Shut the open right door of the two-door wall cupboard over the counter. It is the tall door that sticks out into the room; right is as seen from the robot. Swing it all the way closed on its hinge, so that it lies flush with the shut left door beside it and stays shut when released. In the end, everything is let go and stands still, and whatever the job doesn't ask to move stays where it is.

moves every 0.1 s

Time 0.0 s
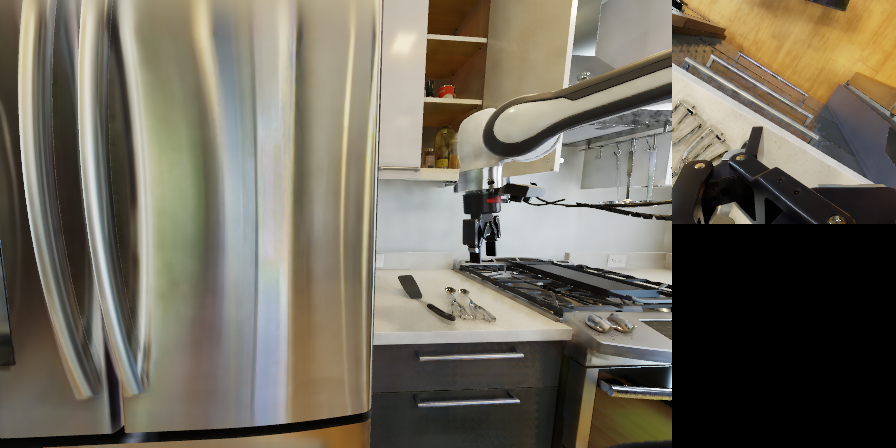C505 R592534375509599495418505444088e661464284

R509493502502500502485
R518486504504499504485
R533477506507498506474
R538474506508498507485
R545469508509498509471
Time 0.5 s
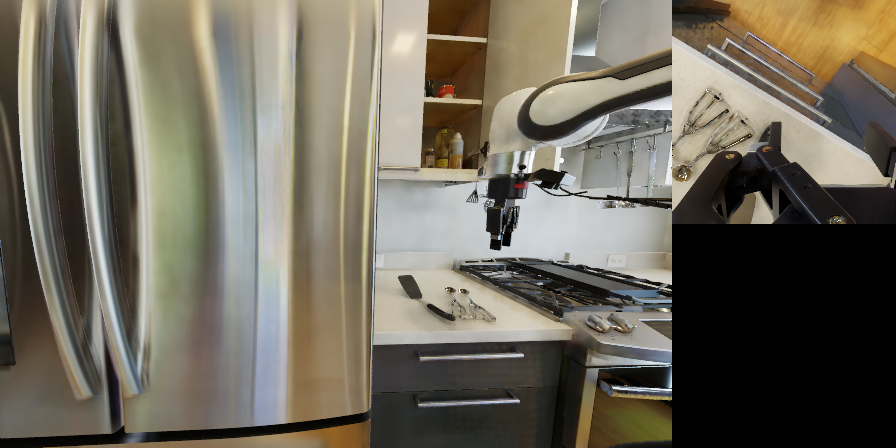C505 R605523378500600506418503442061e669466273

R549466510510497510481
R551464510510497510470
R550465510510497509477
R548465511510497509472
R549464512511497510483
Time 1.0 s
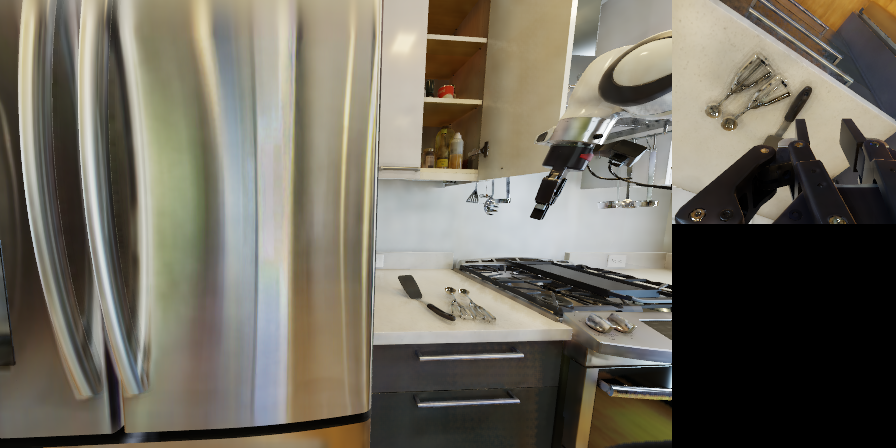C505 R632504384481595524421500439025e680474258

R549463512510497510471
R549463513510497509479
R548463514510497509489
R546463514510497510500
R546462515510497510500
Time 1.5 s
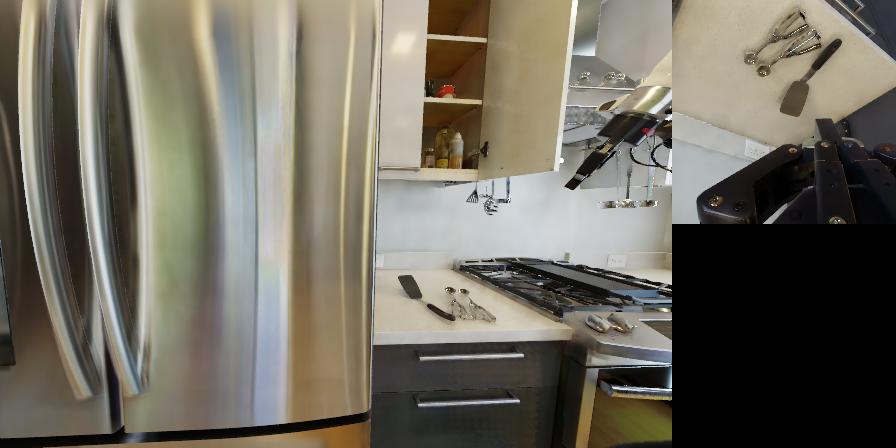C505 R658483391464584541424499435000e688478255

R545462517510497510500
R544461520510497510500
R544461522510497510500
R542460526510497510500
R540460529510496510500
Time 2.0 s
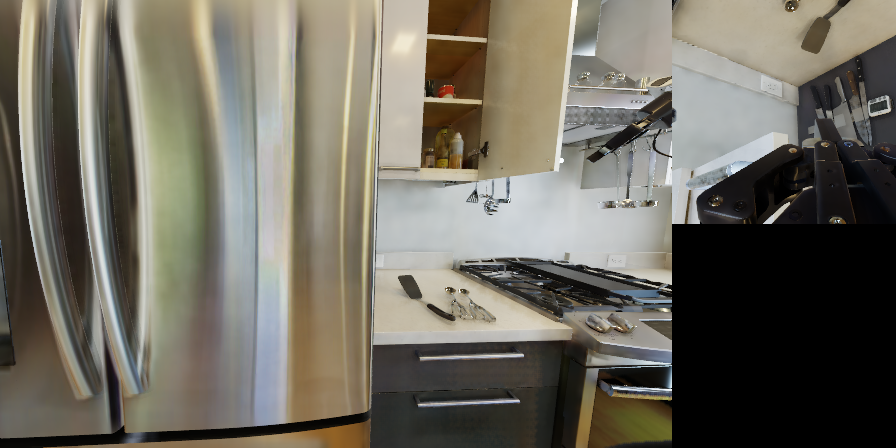C505 R680465400449568553427499432000e696479261

R533463534509496509500
R527466537509497508500
R512474539508498507500
R504479540507498507500
R494490536506498506500
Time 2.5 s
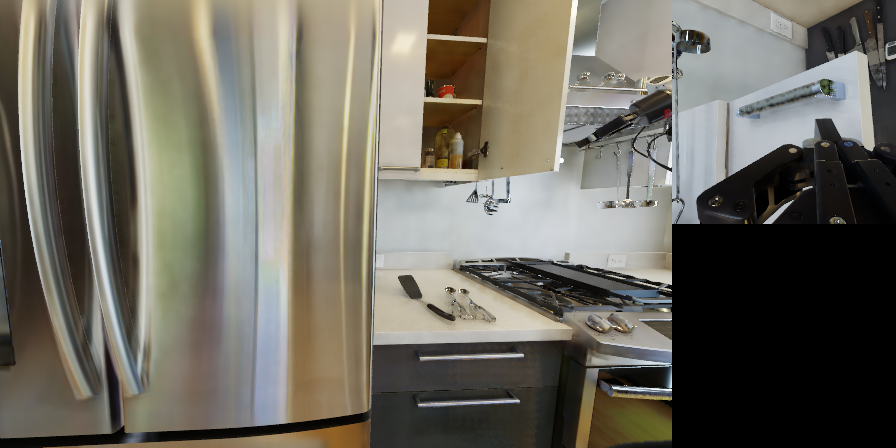C505 R691449419438551560430499428000e703476279

R490494532506498505500
R489499521504499504500
R491500516503500503500
R495500508
R499500503
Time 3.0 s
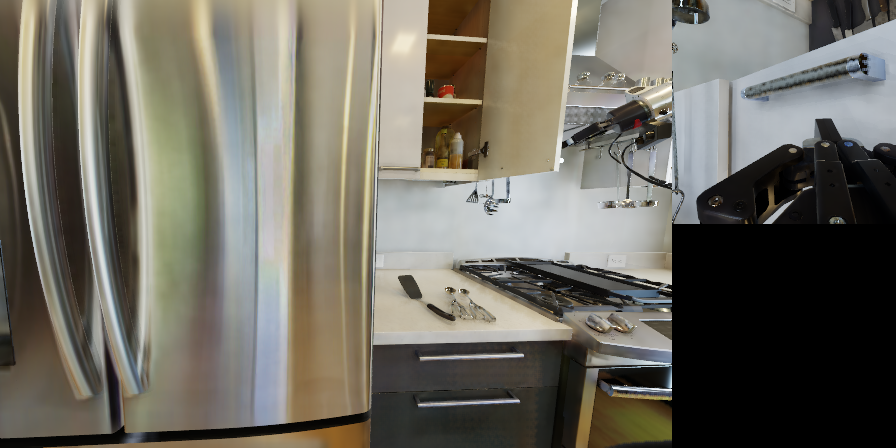C505 R686448430434543562431500427000e704476284

hold
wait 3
R492500497
R484501494500501500500
R478501493500503500500
R478501493500503500500
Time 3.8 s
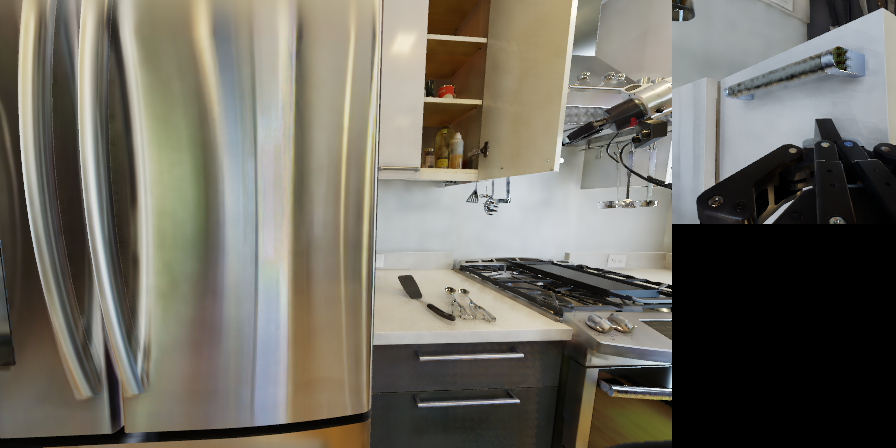C505 R679448428435543563430500428000e702475281

R475501494500503500500
R473500495500503501500
R460500496501504500500
R451500497501505500500
R442500503500507500500
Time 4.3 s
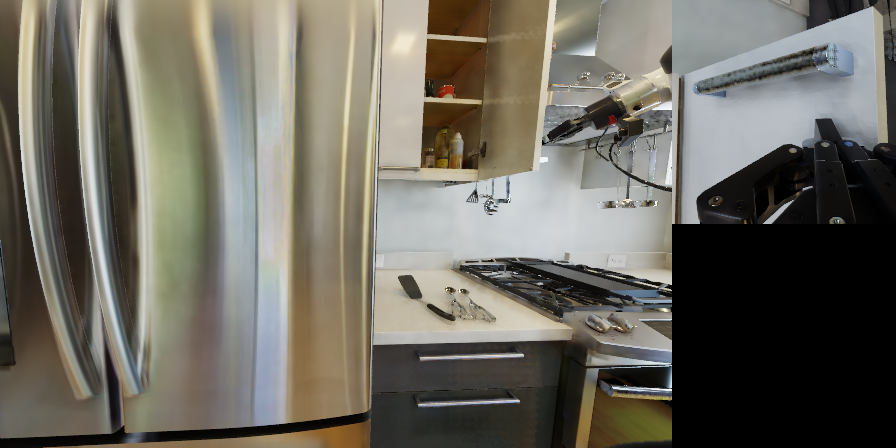C505 R660448426439542568425500433000e697474275

R440500508500507500500
R442500517500506500500
R443500522500506500500
R449500526500506500500
R453499529500506500500
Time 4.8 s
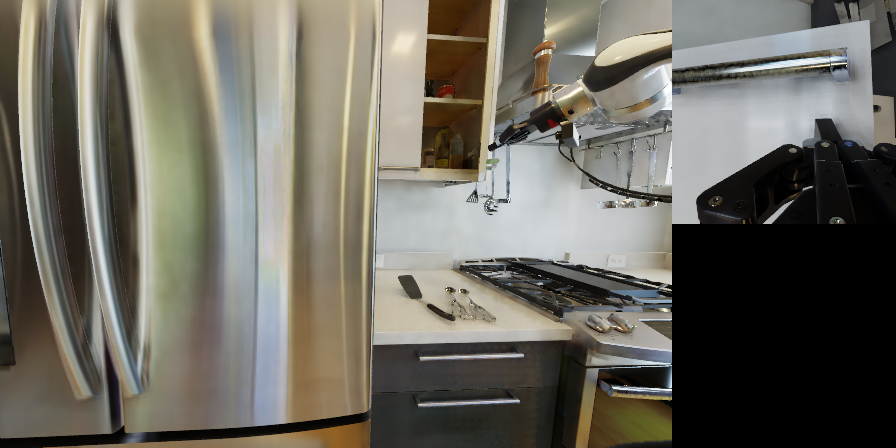C505 R630449437447542573419499442000e684468281

R462498529500505500500
R468497529501505500500
R474497527501504500500
R476498527500504500500
R479497528500504500500
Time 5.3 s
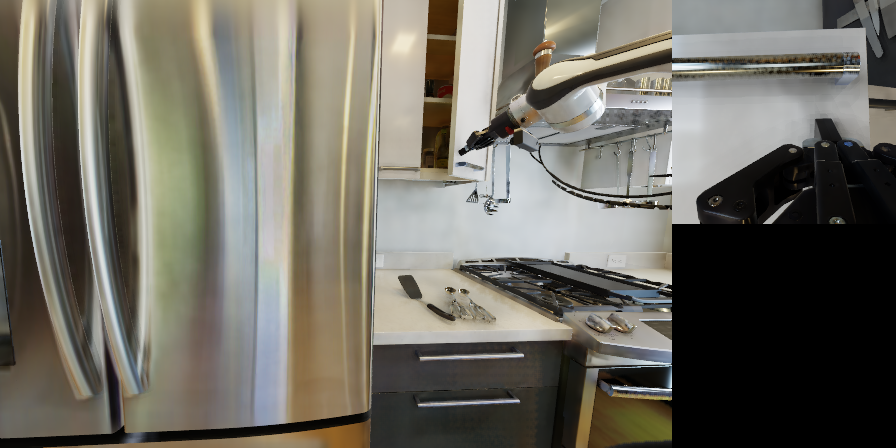C505 R615449451453543577415499448000e671464295

R480497529501504500500
R481497530501504500500
R480497535501504500500
R481497538501504500500
R486497533500503500500
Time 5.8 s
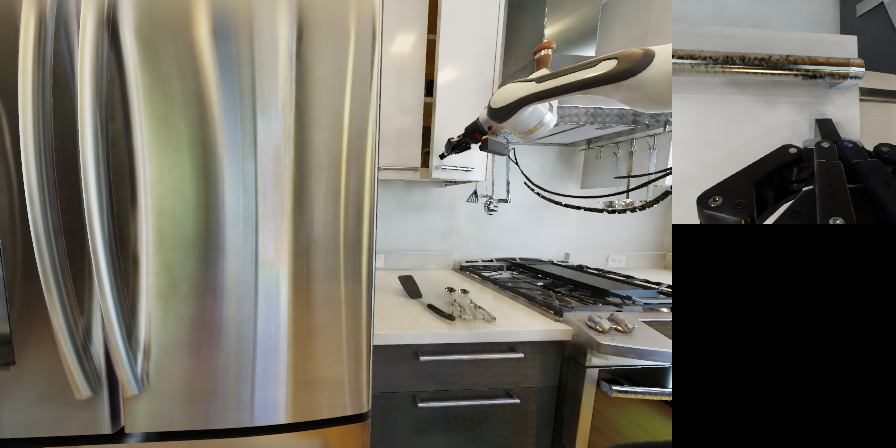C505 R606449466457543580412500453000e660464308

R492495527500503500500
R492497526
R494498524500502500500
R496497521500502500500
R497496514
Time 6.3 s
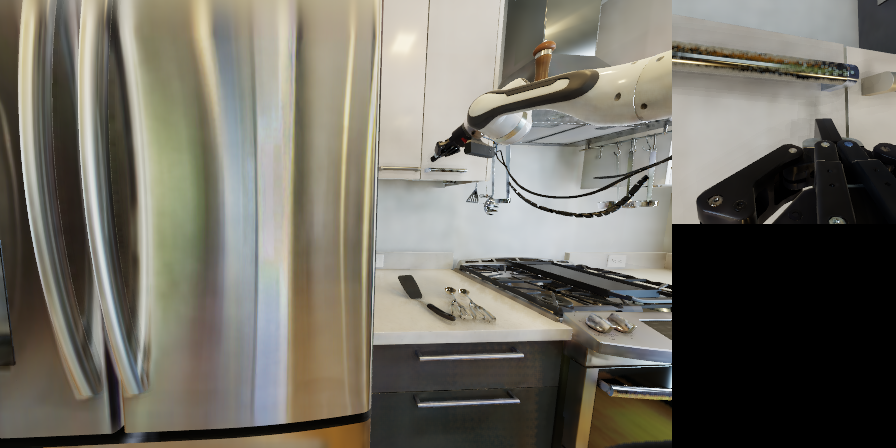C505 R603449480461543582410500457000e651468321

R497497510500501500500
R499498505
R499498501
R499499499
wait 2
R499498499
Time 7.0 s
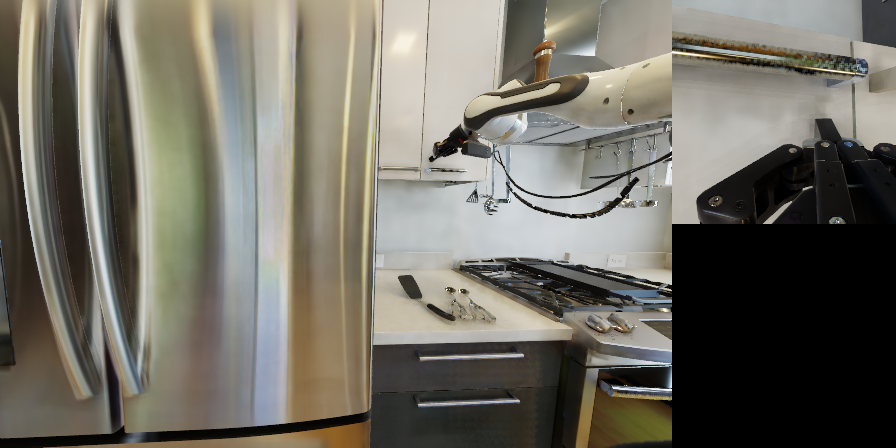C505 R603449482462543582409500458000e649469324

hold
hold
hold
hold
R504500491501500500514
R509500482501500500509
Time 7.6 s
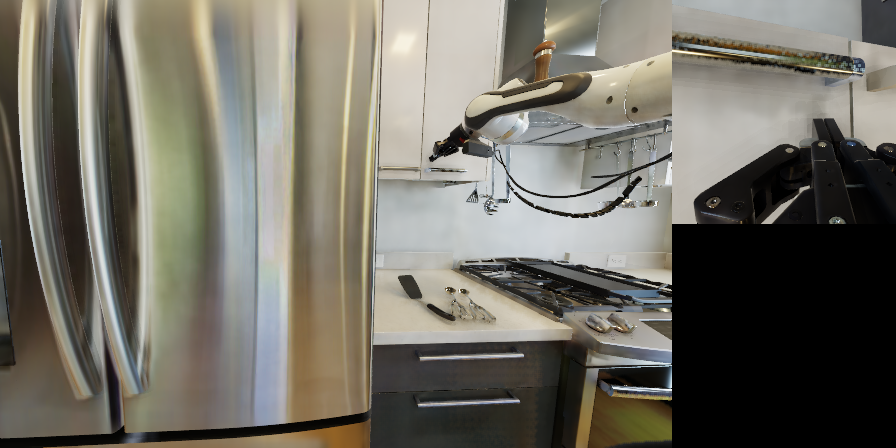C505 R604448480462543582409500458008e651468321

R515500469500500501540
R517501463500500500540
R517502461500500500540
R516502462500500500540
R515502468500500500540
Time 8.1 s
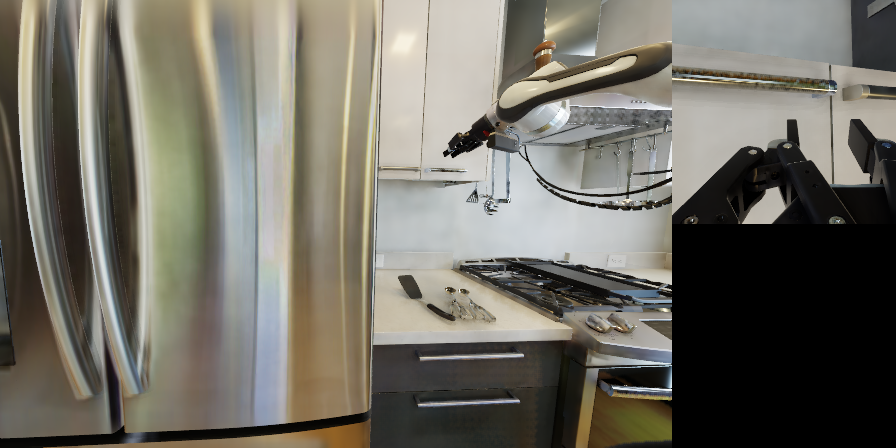C505 R612448461462543582409500458046e664464303

R513501473501500500540
R508501483501500500537
R505501489501501500528
R501500496500501500518
R500500498500500500508
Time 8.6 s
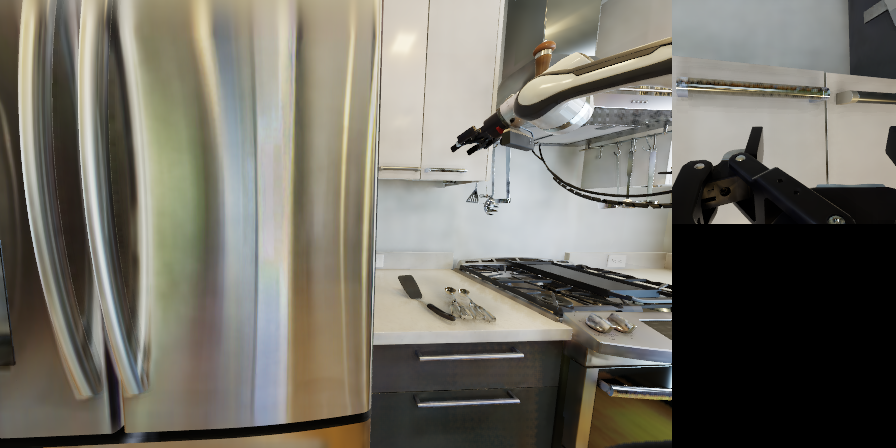C505 R616448454462542582409500458088e669463295

hold
hold
hold
hold
hold
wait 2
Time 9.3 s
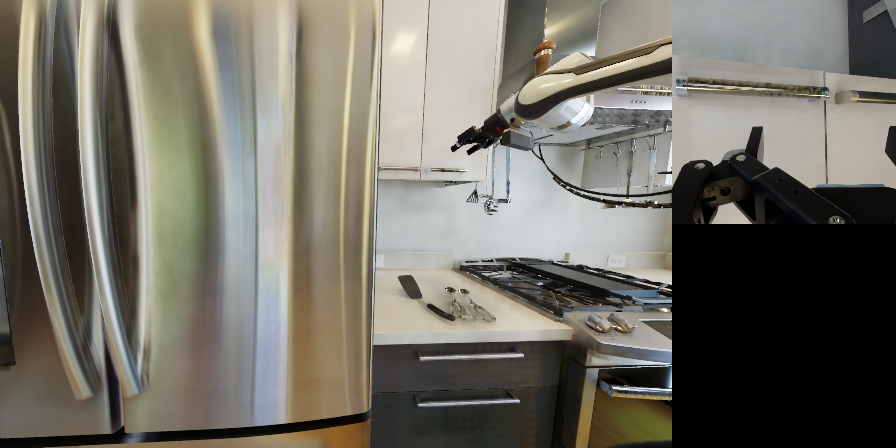C505 R616448454462542582409500458088e669463295

hold
hold
hold
hold
hold
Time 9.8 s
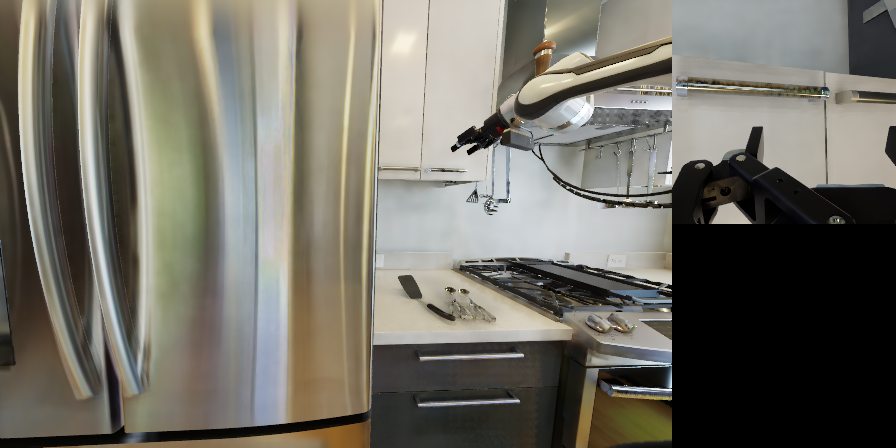C505 R616448454462542582409500458088e669463295

hold
hold
hold
hold
hold
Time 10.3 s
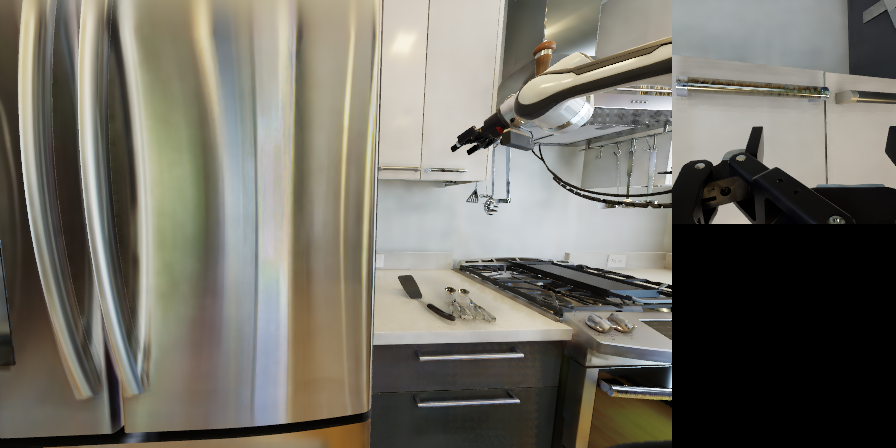C505 R616448454462542582409500458088e669463295

done
